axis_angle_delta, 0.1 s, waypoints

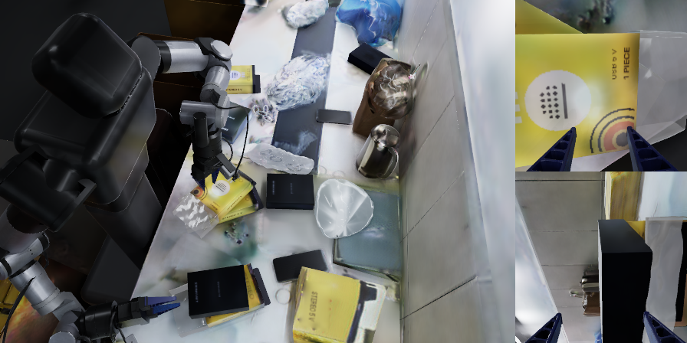R 210 -286 108, 93 38 -3, -3 -2 -100, 68. L 206 86 153, 4 -26 -96, -47 -86 22, 45. Camera 491 -474 1159, -11 54 -84, 98 21 0

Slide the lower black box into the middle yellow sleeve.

right position: -0.7 0.5 -0.3; rotation: 0.16 -0.67 -0.72 1.8; gripper: 6.8
left position: 0.1 0.2 -0.1; rotation: 0.81 -0.13 0.56 0.4; gripper: 4.5
